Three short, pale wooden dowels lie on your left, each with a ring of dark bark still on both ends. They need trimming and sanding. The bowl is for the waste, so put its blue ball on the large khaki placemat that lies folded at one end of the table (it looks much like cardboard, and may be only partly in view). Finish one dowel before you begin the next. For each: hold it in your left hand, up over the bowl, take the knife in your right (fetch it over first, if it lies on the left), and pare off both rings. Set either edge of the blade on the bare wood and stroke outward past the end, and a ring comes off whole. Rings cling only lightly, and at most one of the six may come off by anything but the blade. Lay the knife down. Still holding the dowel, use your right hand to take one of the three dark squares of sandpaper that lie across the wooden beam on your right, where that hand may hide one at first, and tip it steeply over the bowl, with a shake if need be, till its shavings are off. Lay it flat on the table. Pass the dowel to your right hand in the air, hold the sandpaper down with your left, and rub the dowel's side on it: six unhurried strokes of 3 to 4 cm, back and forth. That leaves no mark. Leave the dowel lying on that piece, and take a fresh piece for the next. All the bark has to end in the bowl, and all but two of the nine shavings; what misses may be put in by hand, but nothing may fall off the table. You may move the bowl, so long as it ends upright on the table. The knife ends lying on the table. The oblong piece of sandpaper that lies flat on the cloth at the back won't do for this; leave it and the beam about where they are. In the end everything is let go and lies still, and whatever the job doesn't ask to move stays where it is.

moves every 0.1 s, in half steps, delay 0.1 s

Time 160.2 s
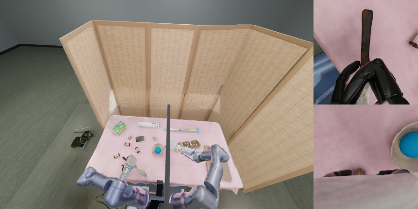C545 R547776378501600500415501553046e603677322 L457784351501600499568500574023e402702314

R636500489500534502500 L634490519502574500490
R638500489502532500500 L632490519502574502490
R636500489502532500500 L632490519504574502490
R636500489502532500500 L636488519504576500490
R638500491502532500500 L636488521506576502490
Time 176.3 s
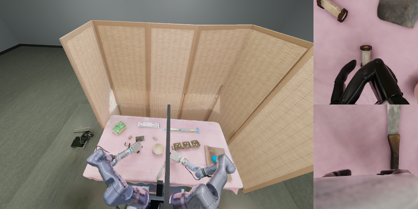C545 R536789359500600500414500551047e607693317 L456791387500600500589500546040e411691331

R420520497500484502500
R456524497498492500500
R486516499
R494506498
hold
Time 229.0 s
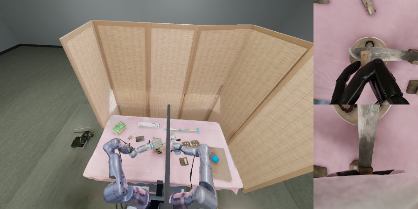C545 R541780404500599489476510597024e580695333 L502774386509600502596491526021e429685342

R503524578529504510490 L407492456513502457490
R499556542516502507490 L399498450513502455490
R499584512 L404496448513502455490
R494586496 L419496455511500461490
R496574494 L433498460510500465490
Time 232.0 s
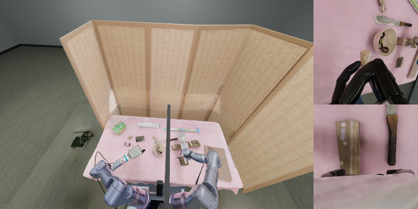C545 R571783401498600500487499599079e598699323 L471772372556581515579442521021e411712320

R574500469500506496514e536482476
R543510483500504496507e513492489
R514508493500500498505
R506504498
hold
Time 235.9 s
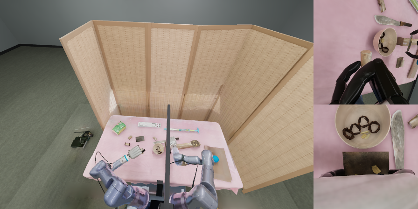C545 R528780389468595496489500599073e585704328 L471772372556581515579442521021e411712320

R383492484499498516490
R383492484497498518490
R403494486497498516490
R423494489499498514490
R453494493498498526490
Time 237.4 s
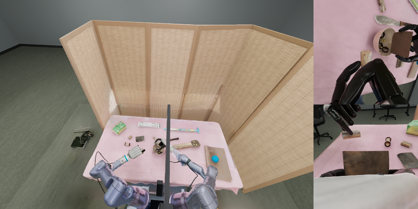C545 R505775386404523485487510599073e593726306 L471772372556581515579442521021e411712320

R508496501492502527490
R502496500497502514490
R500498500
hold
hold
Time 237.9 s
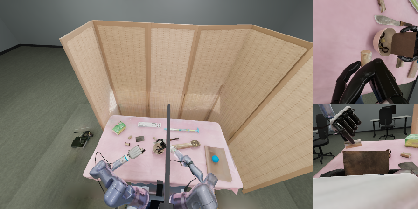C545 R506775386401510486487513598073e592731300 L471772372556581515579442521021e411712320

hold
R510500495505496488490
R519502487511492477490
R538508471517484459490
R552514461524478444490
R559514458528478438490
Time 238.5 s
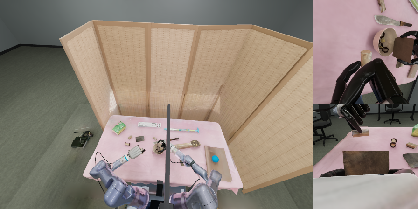C545 R512776381410538479479505598073e599722304 L471772372556581515579442521021e411712320

R557514456528478436490
R557512456528476436490
R559512458528476436490
R561516456528478436490
R559520454526480438490e485452541
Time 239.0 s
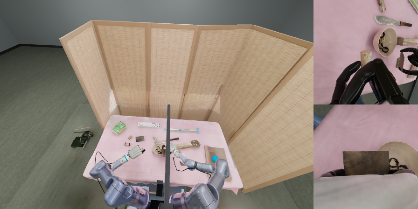C545 R528781368458589481456498590073e606705313 L471772372556581515579442521021e411712320

R559542454523486446490e481496523
R559564454521488453490
R545578457514494469490
R534580468511500481490
R521560483507500490490
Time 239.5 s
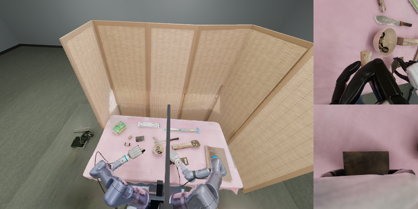C545 R540796359488599493450500587073e603708314 L471772372556581515579442521021e411712320

R503540492
R500518500500500500514
R500506498500500500505
R502500500500500500512
R502500500500500500511
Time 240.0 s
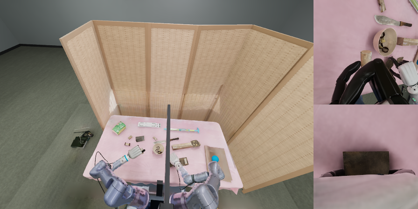C545 R540801358489599494450500587075e602714311 L471772372556581515579442521021e411712320

R502500500500500500506
hold
hold
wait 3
R498482500498502502500
R496462502
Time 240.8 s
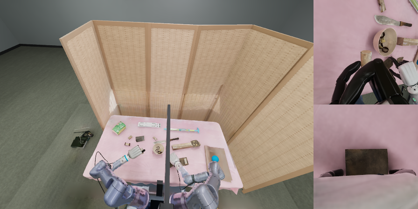C545 R540799358489599493450500587078e603711312 L471772372556581515579442521021e411712321

R481438519488518525500 L514500499
R466426532475534548500 L528500498
R461422541470534556496 L560498496
R456426539466530560500 L586498494
R456428539468522562500 L610498491
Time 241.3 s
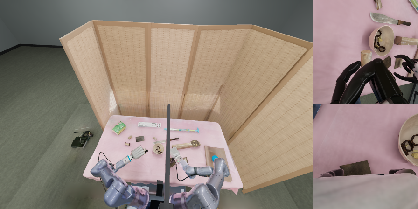C545 R530780365442579479474507596079e608705310 L485772371556582516579442520021e415713324

R457428541472514566500 L618500490
R452440531482506565500 L614500491
R443452524492502567500 L606500491
R444480504501496548500 L574498493
R456502495508496530500 L548498495
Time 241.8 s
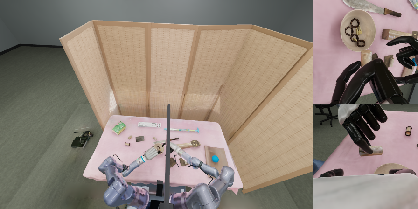C545 R519769371412540474474504596079e611712300 L508772369556581515579442520021e422715328

R472504494507498516500 L518500501
R490500499502500506500 L508500499
R500498504
hold
hold
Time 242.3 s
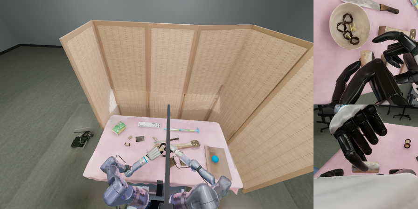C545 R516770371410535475473500596079e606723292 L511772369556581515579442521021e424716328

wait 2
R490502499500500500493
R482504495498500500493
R477506491498500500492
R477506491498502500495
R486504495498502500487
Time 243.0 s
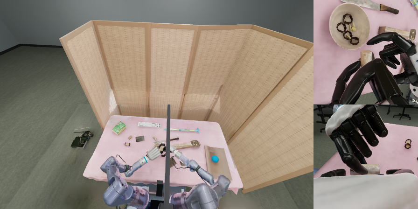C545 R512771370410535475474501597064e605724293 L511772369556581515579442521021e424716328

R494500496500500500488
R498500500500500500488
R498500500500500502493
R498500500500500502483
R500500498500500500485
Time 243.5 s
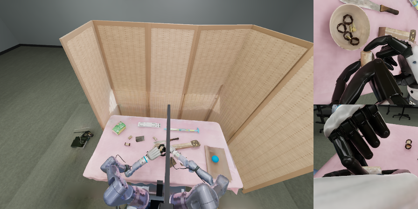C545 R511771369409534475474501597049e604724294 L511772369556581515579442521021e424717328

R500500498500500500485
R498500500500500500485
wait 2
L500500498502500498517
L500500498502500498517
L500498498500500500531
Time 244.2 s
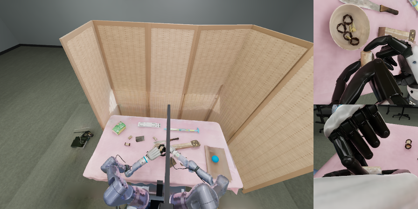C545 R511771369409534475474501597049e604724294 L511772369557581515578441520031e424716328

L496500502500500500523
R512514501502498494490 L488488503500500502523
R520528505505496488490 L482478497500500502515
R558548500510494471490 L491496485497504516518
R588558492515492459490 L500522474496506530513
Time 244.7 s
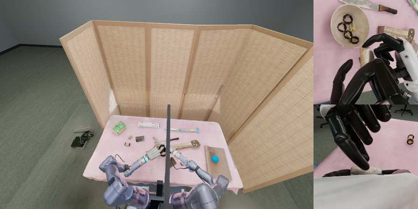C545 R518778369416548474470499595049e606723292 L509770367550585514583448519064e423711331

R615564482517490451490 L515548457489512549520
R623562474519488449490 L521564447486516561516
R607564475517488451490 L526570442484518563521
R583568479515490457490 L528574444484518565516
R545556489512492469490 L531574458485512547513
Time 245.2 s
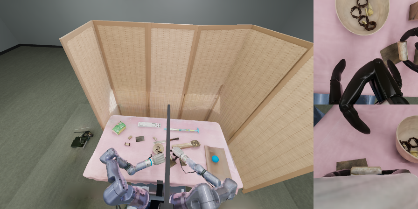C545 R542793364445580477461499592049e611719287 L514786356502600505600497509091e428702338

R516546495507496482490 L532574470488508529508
R500522498503498492490 L522560493495504514505
R502508500e500498506 L516542501
R504500502 L508520503
R506502502 L504506500
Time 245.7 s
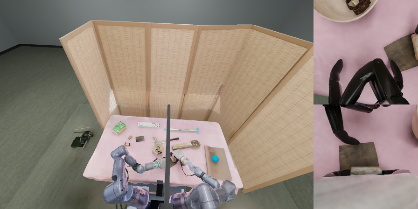C545 R544799364451585478459500591049e610721285 L519798353490599499599510505097e441703342

hold
hold
hold
hold
R502504500 L500504500
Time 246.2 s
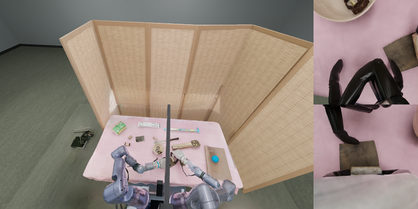C545 R544799364452585479459500591049e610721285 L519798353490599499599510505097e441704342

R502506500 L500506500
R500506498 L500508500
R498506498 L500510502
R498506498 L498506500
R498506498 L498504500
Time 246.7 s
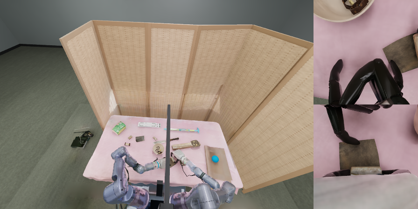C545 R545800364451585479459499591049e609722284 L519800353490600499599510505097e441705342

R500506498
R500506498
R498506498
R498506498
R500506498
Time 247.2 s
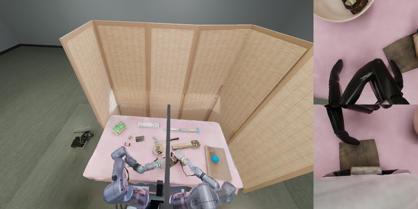C545 R545800364451585479459499591049e609723283 L519800353490600499599510505097e441705341

R500506498
R498506498
R498506498
R500506498
R498504498
R498504498
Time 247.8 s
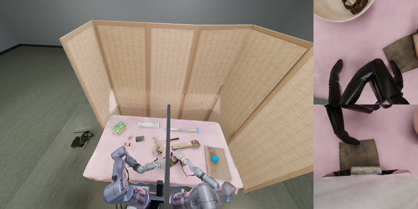C545 R545800364451585479459499591049e609723283 L519800353490600499599510505097e441705341

R500506498
R500506498
R498504498
R498502498
R500498498
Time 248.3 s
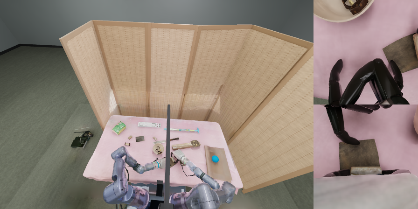C545 R545800364451585479459499591049e609722284 L519800353490600499599510505097e441705341

R491498493
R485500489
R479502485
R479502483
R477502481
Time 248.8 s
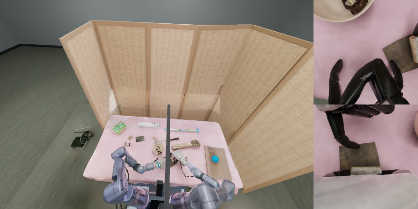C545 R542800362452585480460499592049e610721286 L519800353490600500599510505097e441706341

R477502481
R477502481
R475502480
R491500491
R504500500
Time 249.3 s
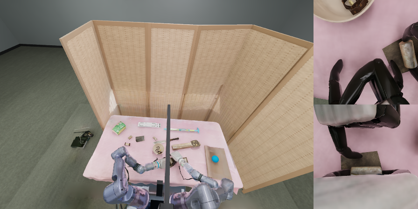C545 R538800359452585479459500591049e610721287 L519800354490600499599510505097e441706341

R519500511
R525500514
R523502513
R523502513
R523500513
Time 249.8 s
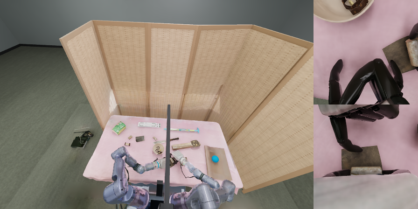C545 R543800362451584478459500591049e610721285 L519800354490600499599510505097e441706341

R529500514
R508502503
R490502493
R479502485
R471502482
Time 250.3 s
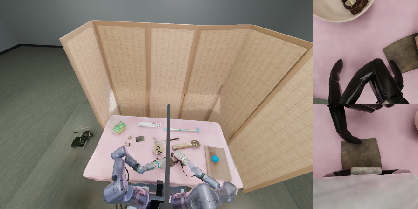C545 R545799363452585480460499592049e610721284 L519800354490600499599510505097e441706341

R467502478
R475502482
R475502482
R475502482
R487502489
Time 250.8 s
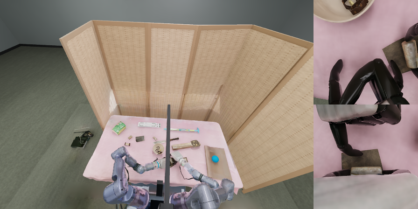C545 R539800359452585480460499592049e610720287 L519800354490600499599510506097e441706341

R506500502
R517500509
R523500513
R525502512
R523502513
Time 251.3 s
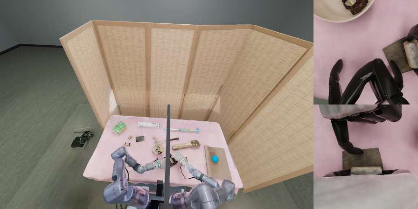C545 R542800361451585478459500591049e610721285 L519800354490600499599510506097e441706341

R525500512
R529500514
R510502503
R488502493
R479502487
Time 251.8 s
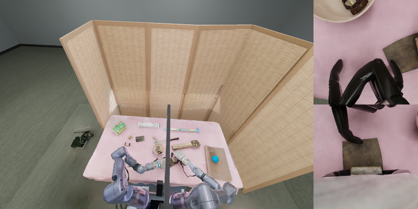C545 R545800363452585480460499592049e610722283 L519800354490600499599510506097e441706341

R473502482
R470502478
R475502482
R473502482
R473502482e499494520
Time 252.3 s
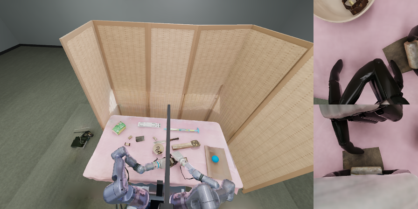C545 R541800360452585480460499592049e611720286 L519800354490600499599510506097e441706341

R489502491
R508500501
R523500511
R525500514
R525502512
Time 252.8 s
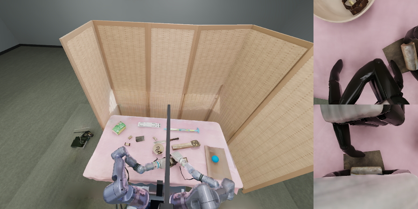C545 R541800360451585478459500591049e611720286 L519800354490600499599510506097e441706341

R525502512
R523502513
R527500514
R519504509
R508508503
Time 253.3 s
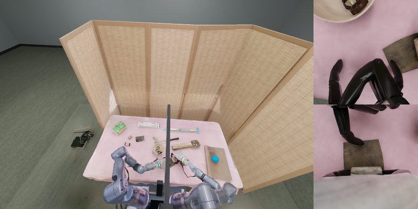C545 R546800363451585478459500591049e610722282 L519800354490600500599510506097e441706341

R502506500
R502506500
R502506500
R502506500
R502506500
R502506500
R502506500
R502506500
R502506500
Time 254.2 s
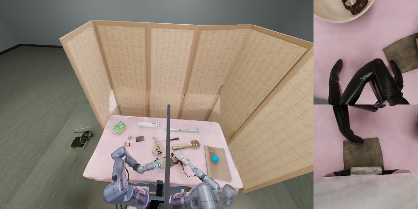C545 R546800363451584479459499591049e609724280 L519800354490600500599510506097e441706341

R502506500
R502506500
R502504500
R502504500
R502506500
R502506500
R502504500
R502502500
R502500500
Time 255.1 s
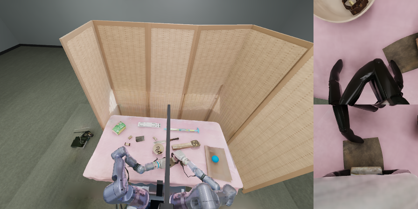C545 R546800363451585479459500591049e610723282 L519800354490600500599510506097e441706341

R494500494
R485502491
R479502485
R471502480
R464502476
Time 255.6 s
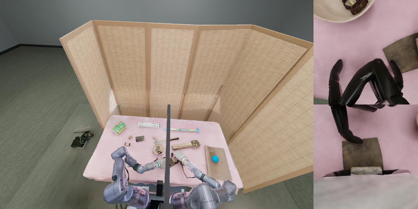C545 R544800361452585480460499592049e611720285 L519800354490600500599510506097e441706341

R473502480
R475502482
R475502482
R487500491
R504500500
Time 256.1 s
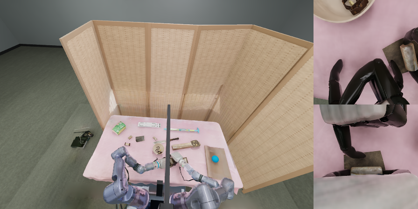C545 R539800358451585479459500591049e611720287 L519800354490600499599510506097e441706341

R519500509
R525502512
R523502513
R523500513
R527500514
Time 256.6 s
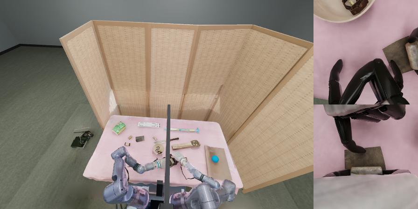C545 R544800361451585478459500591049e611720285 L519800354490600500599510506097e441706341

R525500514
R506502502
R490502493
R479502485
R473502480
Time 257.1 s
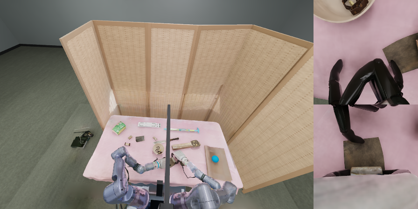C545 R544800361452585480460499592049e611720284 L519800354490600500599510506097e441706341

R473502480
R475502482
R473502482
R473502482
R487500491
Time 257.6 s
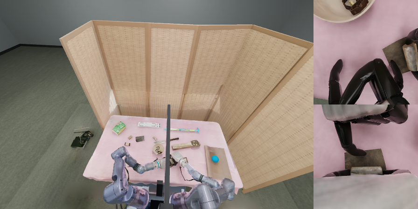C545 R540800358452585479460499592049e611719287 L519800354490600500599510506097e441706341

R504500500
R519500509
R525502512
R523502513
R523502513
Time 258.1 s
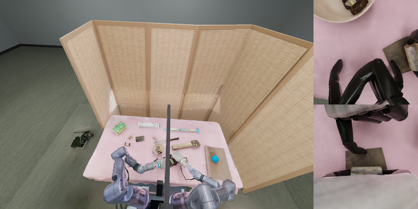C545 R543800360451584478459500591049e611720284 L519800354490600500599510506098e441706341

R527500514
R527500514
R508502503
R490502493
R479502485
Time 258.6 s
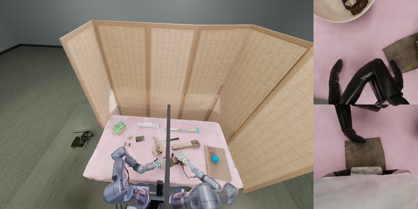C545 R547800362452585480460499592049e611721282 L519800354490600500599510506098e441706341

R471502480
R470502478
R475502482
R475502484
R473502482
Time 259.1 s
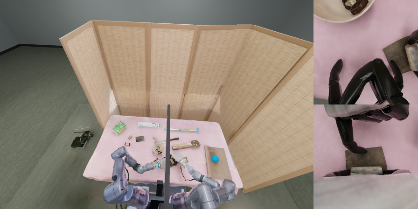C545 R541800358452586480460499592049e611719286 L519800354490600500599510506098e441706341

R487500489
R502500498
R517500509
R523500513
R516500507
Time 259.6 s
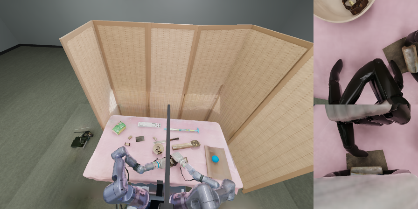C545 R542800358451585478459500591049e611719286 L519800354490600500599510506098e441706341

R514500507
R506500504500500500514e502494504
R502500502500500500508e503492510
R502498500502498498516
R502498500500498498514
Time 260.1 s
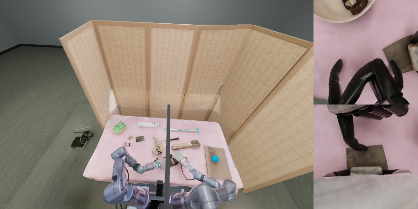C545 R544800359452585478459500591056e612719286 L519800354490600500599510506098e441706341

R500498500500500500509
hold
hold
hold
hold
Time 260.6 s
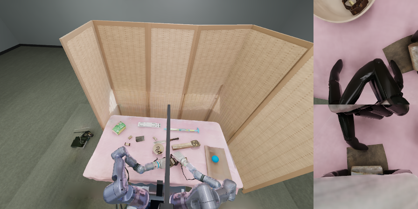C545 R544799359452585479459500591059e613715289 L519800353490599499599510506098e441702342

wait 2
R500482500 L500484498
R500464500 L500466498
R499438520502502496500 L490428507500496500500
R500422536503504490500 L485394521504490498500
R499446580507510478496 L451412543506474494494
R501480614508514467500 L418442557506462494494
